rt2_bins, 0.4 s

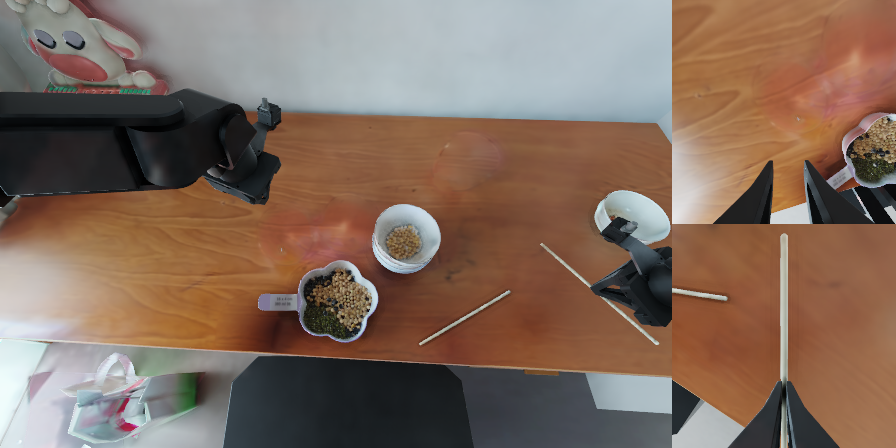R 360 -406 89, 23 14 -96, 58 -82 2, 3. L 496 153 168, 13 -6 -99, -43 -90 0, 23. Base. Camera 216 24 567, 49 0 -87, -1 -100 0

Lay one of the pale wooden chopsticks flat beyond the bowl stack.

0 159 159 132 124 126 153 255 128 128 128 128 128 128 195 128 128 128
